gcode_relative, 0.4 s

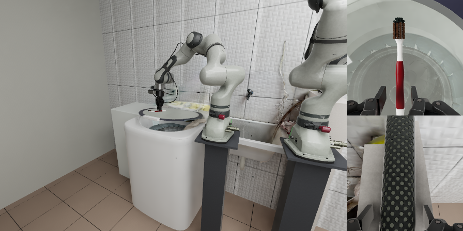R 419 -384 330, 52 -7 -85, -14 -99 0, 72. L 273 792 125, -14 2 -99, 58 81 -7, 40. Camera -951 78 513, 86 40 -31, 42 -91 -1

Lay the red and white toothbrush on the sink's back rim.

T1 G91 G1 X0.1 Y-0.2 Z-0.2 A0.0 B0.0 C0.0 S72.1
T2 G91 G1 X-5.8 Y3.1 Z-9.6
